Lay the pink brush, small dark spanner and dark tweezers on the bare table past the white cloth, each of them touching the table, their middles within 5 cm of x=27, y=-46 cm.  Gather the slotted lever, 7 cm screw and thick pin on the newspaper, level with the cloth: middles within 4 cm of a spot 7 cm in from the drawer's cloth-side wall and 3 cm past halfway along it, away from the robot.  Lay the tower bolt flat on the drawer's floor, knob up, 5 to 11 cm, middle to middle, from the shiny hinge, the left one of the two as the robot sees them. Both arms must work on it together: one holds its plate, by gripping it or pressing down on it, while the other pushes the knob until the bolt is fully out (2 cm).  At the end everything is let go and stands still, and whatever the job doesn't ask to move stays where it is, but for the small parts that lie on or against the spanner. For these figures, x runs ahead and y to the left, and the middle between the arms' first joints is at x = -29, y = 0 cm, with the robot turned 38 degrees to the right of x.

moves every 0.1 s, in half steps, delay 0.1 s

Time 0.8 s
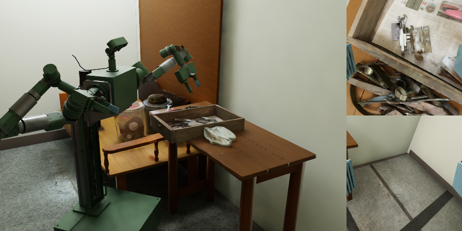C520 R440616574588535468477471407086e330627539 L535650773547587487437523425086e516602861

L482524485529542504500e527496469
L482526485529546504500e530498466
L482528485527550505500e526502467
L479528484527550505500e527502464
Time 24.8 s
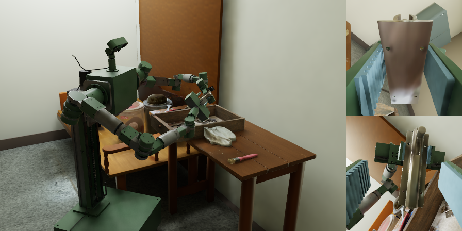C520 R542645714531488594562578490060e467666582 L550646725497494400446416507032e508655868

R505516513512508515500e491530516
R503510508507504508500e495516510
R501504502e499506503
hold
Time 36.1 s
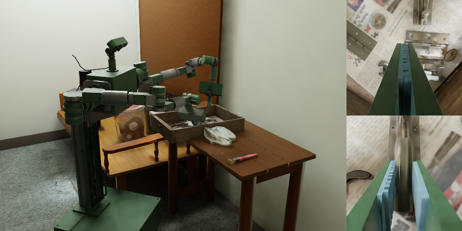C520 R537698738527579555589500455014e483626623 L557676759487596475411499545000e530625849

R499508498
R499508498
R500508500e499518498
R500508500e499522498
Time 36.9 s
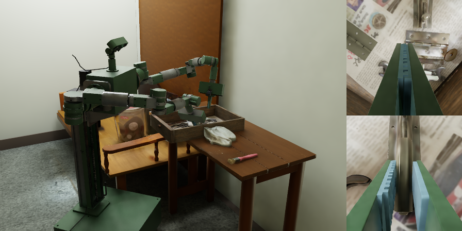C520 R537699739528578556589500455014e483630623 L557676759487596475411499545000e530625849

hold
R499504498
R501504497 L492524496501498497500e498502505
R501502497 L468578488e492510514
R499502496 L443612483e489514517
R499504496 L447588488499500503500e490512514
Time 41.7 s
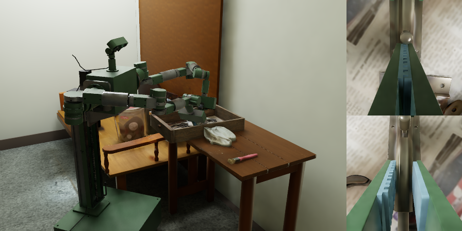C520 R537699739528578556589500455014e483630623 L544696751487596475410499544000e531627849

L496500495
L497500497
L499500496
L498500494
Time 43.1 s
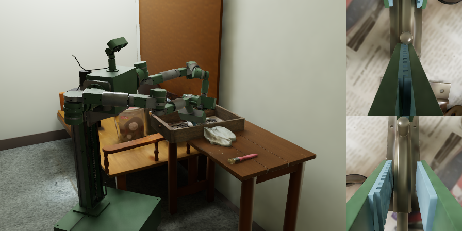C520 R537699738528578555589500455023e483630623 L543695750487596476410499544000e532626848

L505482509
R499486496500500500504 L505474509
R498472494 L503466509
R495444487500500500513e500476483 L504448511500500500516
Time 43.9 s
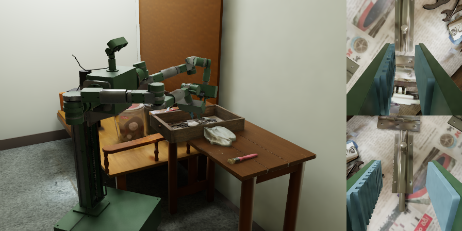C520 R535680734528579555589500455039e482620618 L545675754486596476410498544017e530619849

R501488496 L501488502
hold
hold
hold
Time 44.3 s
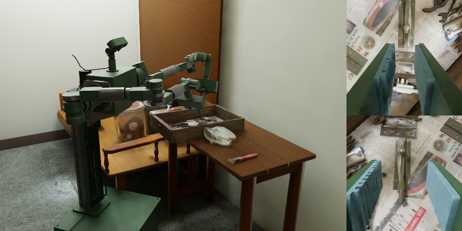C520 R535675732528578556589500455039e482616615 L546670754487596475410500544017e529616849

R502498489e499496492
R510492462498502501500e498490471
R518484427497506499500e492484443
R523476394499510498500e485478412
R523466364500512500500e474470388
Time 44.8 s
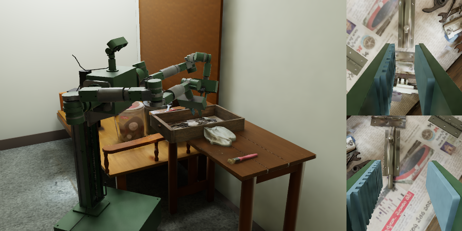C520 R536674724529579554589499453039e481615609 L546670754487596475410500544017e529616849

R516460341498514501500e460466374
R505454326497514499500e444464363
R491450318499516498500e426462357
R476448317501516497500e409464356
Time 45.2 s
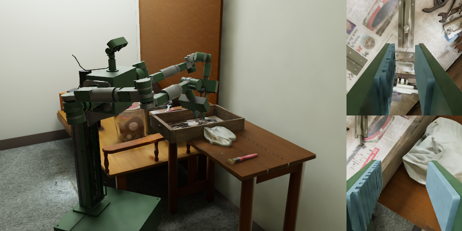C520 R538664687535579550583499444039e470607579 L546670754487596475410500544017e529616849

R459448323501516497500e392468363
R445450333502518499500e382474375
R436454347504516499500e374480388
R430460366504514499500e373488404
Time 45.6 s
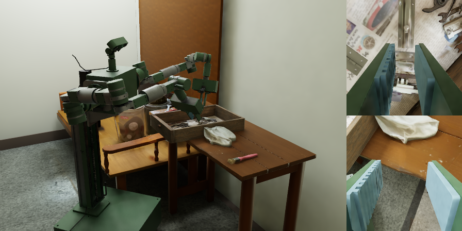C520 R530655655541579547577498436039e451601554 L546670754487596475410500544017e529616849

R427468386504514499500e380494422
R431474410504512499500e390500438
R442482429504508499500e410502456
R457488452502506499500e431504470
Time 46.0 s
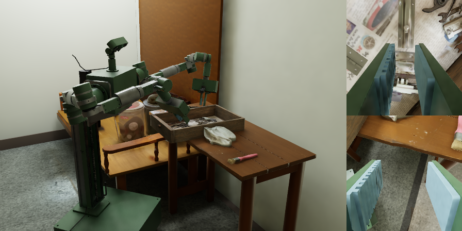C520 R512648629546577545570500429039e424599536 L546670754487596475410500544017e529616849

R475492473e460504485
R490496491e485502493
hold
hold
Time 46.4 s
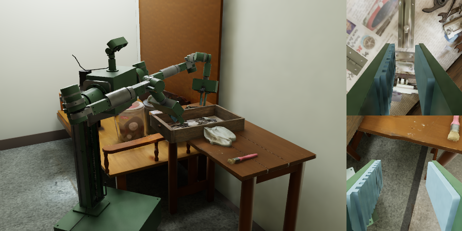C520 R508647624547577544569500427039e416600533 L546670754487596475410500544017e530616849

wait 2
L497502497e502498495
L486508490504500499500e508498486
L472516482510500498500e516498475
L461526474513498500500e522498462
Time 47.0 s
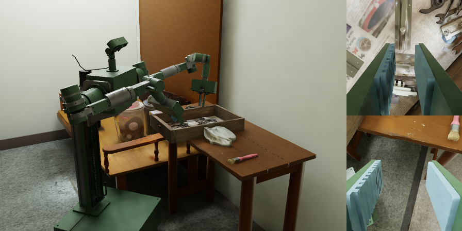C520 R508647624547577544569500427039e416600533 L544671754487596476410499544017e530616849

L448532468515498499500e526498454
L436536466514500497500e528498447
L426540467513500495500e528500443
L421542471515498495500e529502434
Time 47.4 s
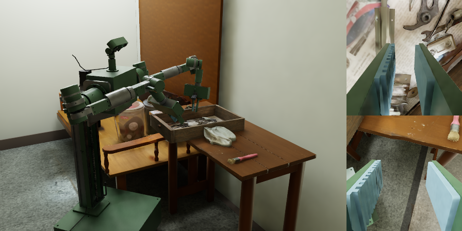C520 R508647624547577544569500427039e416600533 L531678746489599488409496542017e536616837

L418542474515500495500e529504428
L416540480511500494500e526506426
L414538485508500493500e523508428
L417534490506502493500e520510427
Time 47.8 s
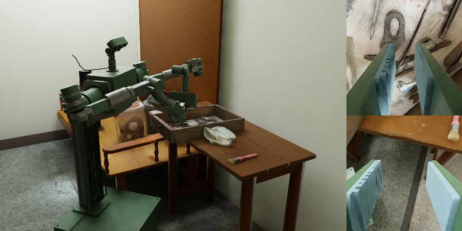C520 R508647624547577544569500427039e416600533 L516686742494600496408495539017e541617824

L423530494504502494500e516510432
L430526500502500495500e513510436
L439522503502502495500e510510445
L450518503e506508453
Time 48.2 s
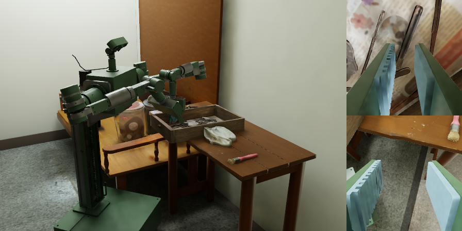C520 R508647624547577544569500427039e416600533 L497694741499600500408499538017e545619809

L465512502e504506469
L479506501e502504482
L492502501e500502494
hold
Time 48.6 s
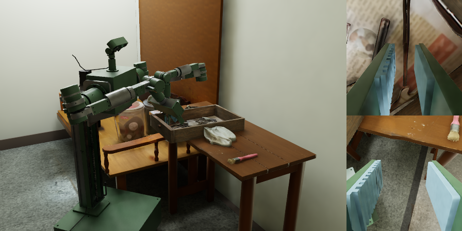C520 R508647624547577544569500427039e416600532 L491696741500600501408499539017e546620802

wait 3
L500502500
L500504500
L500504500
L500506500
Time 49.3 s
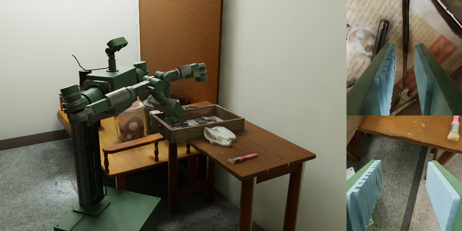C520 R508647624547577544569500427039e416600532 L491696741500600500408500540017e546620802

L501506502e501522502
L501504502e501524502
L498506501
L500506500500502500500
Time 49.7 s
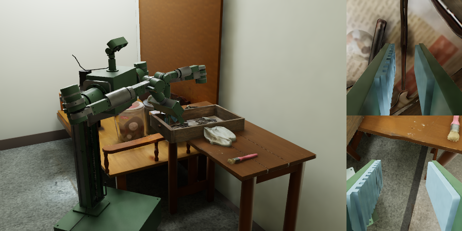C520 R508647624547577544569500427039e416600532 L490697741499600501408499540017e546624802

L500504500
L500504500
L500506500e500522500
Le500524500
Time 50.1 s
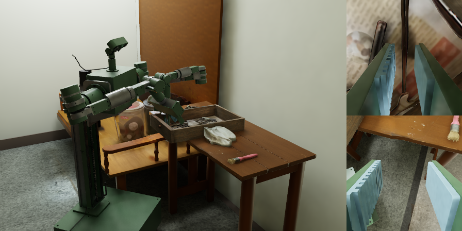C520 R508647624547577544569500427039e416600532 L491698741500600500408499540017e546625802

hold
L500504500
L500506500
L500506500
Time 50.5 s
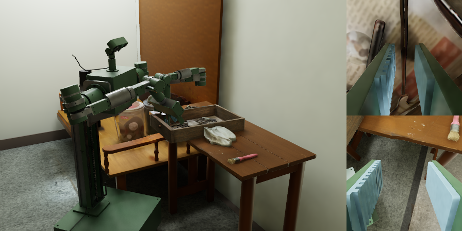C520 R508647624547577544569500427039e416600532 L490699741500600500408499540017e546628802

L500504500
L500504500e500524500
L500506500e500528500
L498506501
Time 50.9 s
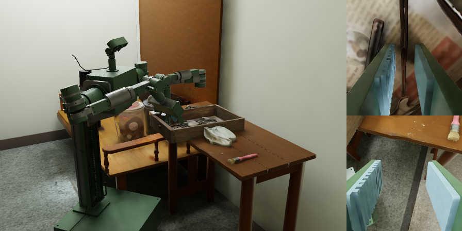C520 R508647624547577544569500427039e416600532 L490700741500600501408499540017e546631802

L500504500
L500506500
L500506500
L500504500
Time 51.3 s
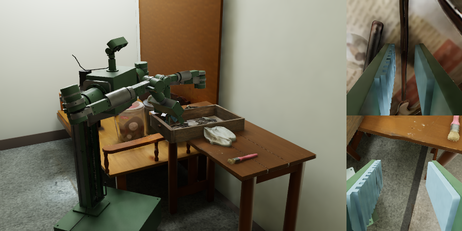C520 R508647624547577544569500427039e416600532 L490701741500600500408499540017e546633802

L500500500
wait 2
L500498500
L498496501
hold
L500498500500500500484
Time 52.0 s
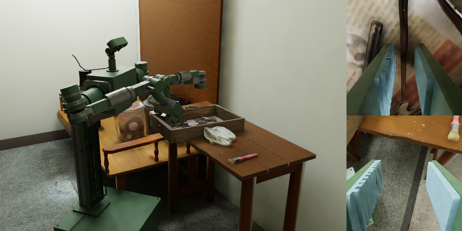C520 R508647624547577544569500427039e416600532 L490701741500600500408499540017e546633802

L500500500500500500484
hold
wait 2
L509452497
L518406491
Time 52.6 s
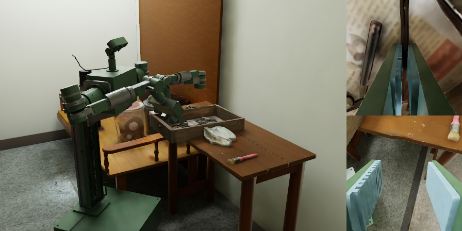C520 R508647624547577544569500427039e416600532 L490699741499600501408499540005e546631802

L523392487499516498496
L522392490500532500496
L522392490500534500496
L522394490499534498496
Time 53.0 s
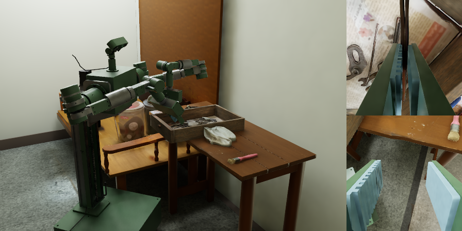C520 R508647624547577544569500427039e416600532 L495677739499600501416498554005e545615803

L520394491499534498496
L520392491500534500496
L512440493500518500496
L501488497
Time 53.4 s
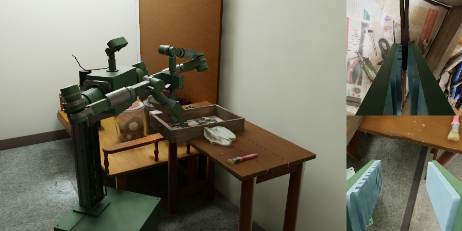C520 R508647624547577544569500427039e416600532 L499655737500600501432499573005e543604803

hold
hold
hold
L501500496499502503496e500502500
L503498478498502505496e502504493
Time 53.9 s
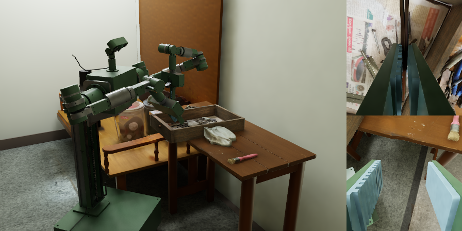C520 R508647624547577544569500427039e416600532 L500654737500600501433500574005e543603803

L504498454495502510496e503506480
L508500433494504513496e504508469
L513502414491504516496e505510460
L522504396489504517496e504512452
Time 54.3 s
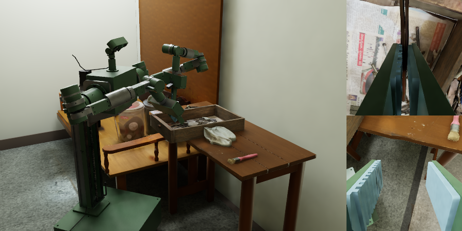C520 R508647624547577544569500427039e416600532 L501654725491600497435497576005e544604798

L531510382487504517496e501514444
L544518371485504516496e501516438
L559528365484502510496e498520435
L571538363483500506496e495522429
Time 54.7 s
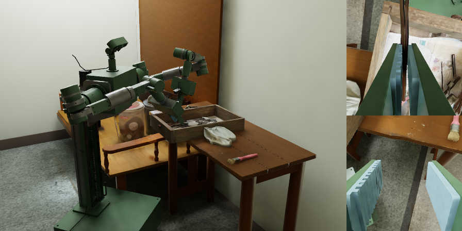C520 R508647624547577544569500427039e416600532 L510656699479597486438498578005e544607786

L585548365482500502496e493526428
L600558372483500495496e490528427
L610566381486500490496e486528426
L617570394486500486496e482528428
